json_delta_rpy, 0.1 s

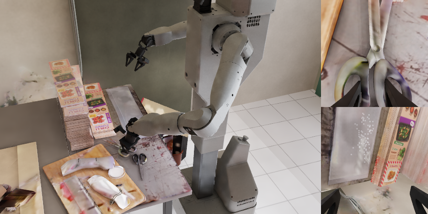R 343 -509 204, 61 19 -77, 73 23 64, 89. L 547 93 38, 22 -29 -93, -83 -56 -2, 31. Base. Head 3 57. Camera 854 1542 1321, -27 -78 -56, -94 33 0

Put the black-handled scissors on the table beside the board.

{"left": {"position": {"x": -2.2, "y": -2.1, "z": -4.5}, "rotation": {"roll": -0.1, "pitch": 0.1, "yaw": -0.2}, "grip": 0.01}}
